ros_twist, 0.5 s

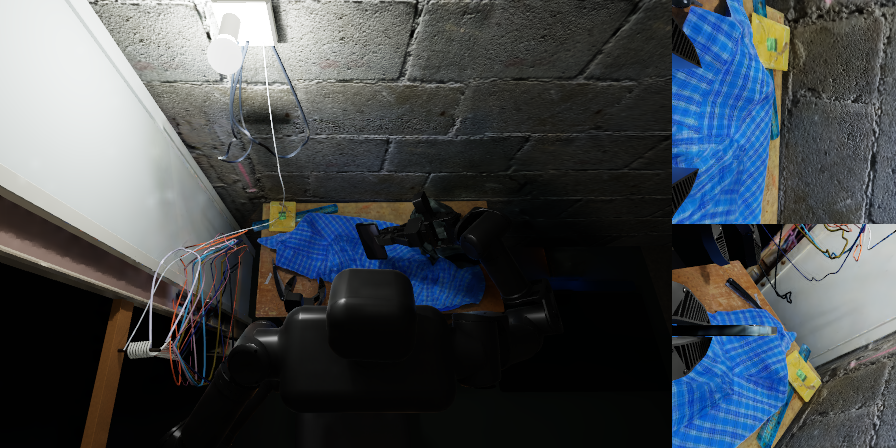R 352 -77 233, 7 84 -54, 82 -35 -45, 9. L 247 151 137, 89 -12 -44, -9 -99 8, 77. Camera -36 55 1306, 37 0 -93, -1 -100 -1

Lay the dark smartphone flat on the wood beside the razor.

right_twist: {linear: {x: -0.035, y: 0.117, z: -0.043}, angular: {x: 0.31, y: 0.18, z: -0.10}}
right_gripper: {position: 0.000}
left_twist: {linear: {x: -0.003, y: -0.049, z: 0.035}, angular: {x: -0.02, y: -0.16, z: -0.16}}
left_gripper: {position: 0.090}
